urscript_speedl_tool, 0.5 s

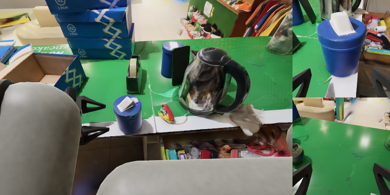R 607 207 398, -40 30 87, 91 2 42, 89. L -133 374 257, 92 28 29, 30 0 -95, 88. Base. Camera 446, 0 74 67, 100 0 0

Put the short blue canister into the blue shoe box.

speedl(in_tool([0.000, 0.000, 0.000, 0.00, 0.00, 0.00]), a=5) # right
rq_move(2) # right
speedl(in_tool([0.008, -0.001, 0.091, 0.00, 0.00, 0.00]), a=5) # left
rq_move(0) # left
set_base([0.000, 0.000, 0.000])
